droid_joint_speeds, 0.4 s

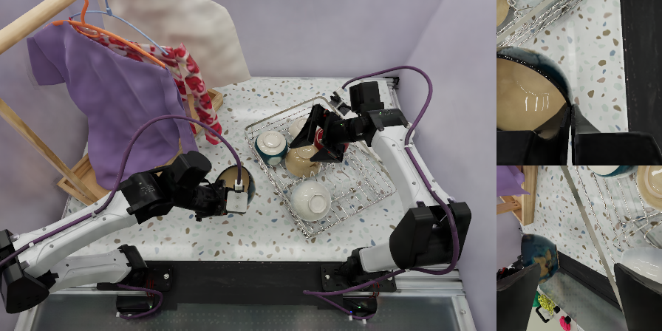R joints 7 82 73 -52 -37 28, 289 -150 221, 31 65 -70, -6 -72 -69, 84. L joints -54 60 53 -38 21 35, 134 48 192, 9 -73 -68, -98 6 -19, 4. Camera -164 0 952, 48 0 -87, 0 -100 0

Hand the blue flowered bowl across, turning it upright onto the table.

[0.21, 0.25, 0.35, -0.19, 0.79, 0.03, 0.02, -0.31, 0.29, 0.16, -0.42, -0.49, 0.07, 1.00]
